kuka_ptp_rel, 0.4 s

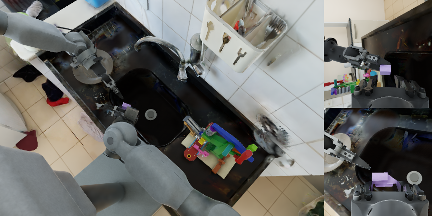R joints 12 66 -70 114 127 -8 53, 378 161 259, 32 51 -80, 48 -81 -33, 56. L joints -50 -32 134 -86 59 -29 -59, 392 215 286, -1 -90 -43, 10 43 -90, 42. Camera 293 -157 1080, 23 25 -94, 73 -68 0

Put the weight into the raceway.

R: GRIP(14.8)
L: PTP_REL {A1 1.80, A2 -1.17, A3 -1.18, A4 -1.41, A5 -2.20, A6 1.82, A7 2.79}
L: GRIP(41.7)
